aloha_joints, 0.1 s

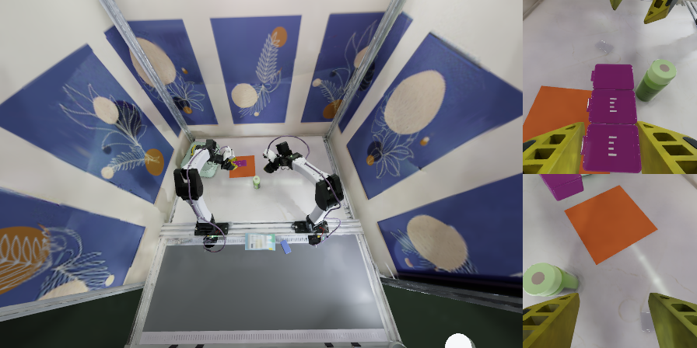R joints 27 95 74 -29 -23 -26, 366 -50 154, 34 60 -72, 88 -48 1, 61. L joints -1 107 86 -58 55 75, 377 156 156, 7 -82 -57, -99 -13 6, 41. Camera -166 -16 942, 51 1 -86, -2 -100 -2
[-0.021, 1.876, 1.494, -1.013, 0.954, 1.301, 0.45, 0.475, 1.665, 1.288, -0.513, -0.395, -0.462, 0.66]

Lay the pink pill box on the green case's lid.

[0.055, 1.813, 1.433, -0.845, 0.917, 1.145, 0.00, 0.508, 1.705, 1.321, -0.601, -0.193, -0.270, 0.66]
